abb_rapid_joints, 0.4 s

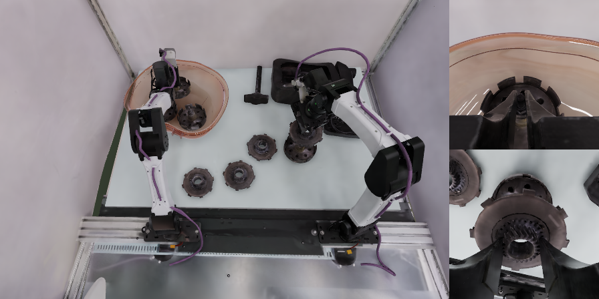R joints 20 101 91 -61 1 1, 341 -176 159, 31 11 -94, 34 -94 1, 44. L joints 4 134 99 15 4 4, 654 346 117, 94 0 -34, -1 -100 -4, 9. Camera -156 64 950, 46 6 -88, 2 -100 -6
T_ROB_R: MoveAbsJ [20.2,100.8,90.6,-61.3,0.8,0.7], vmax, fine, tool0;
T_ROB_R: g_MoveTo 44.3;
T_ROB_L: MoveAbsJ [3.9,134.0,99.3,14.6,4.2,3.5], vmax, fine, tool0;
T_ROB_L: g_MoveTo 9.3;

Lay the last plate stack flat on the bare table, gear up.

T_ROB_R: MoveAbsJ [20.1,101.6,90.3,-60.9,0.7,0.7], vmax, fine, tool0;
T_ROB_R: g_MoveTo 0.0;
T_ROB_L: MoveAbsJ [4.6,135.4,99.3,14.6,4.6,1.4], vmax, fine, tool0;
T_ROB_L: g_MoveTo 0.0;
